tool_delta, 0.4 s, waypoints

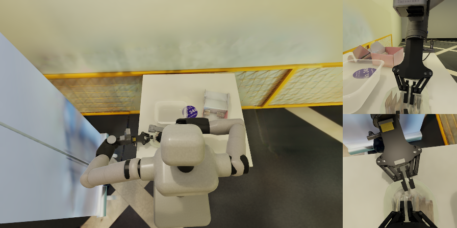R -123 1218 436, -58 81 8, 14 0 99, 5. L -163 1224 447, 97 17 18, 19 1 -98, 7. Camera 1290, -2 89 46, 100 2 0

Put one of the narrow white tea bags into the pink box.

R499500503500500500501 L497502499500499499501
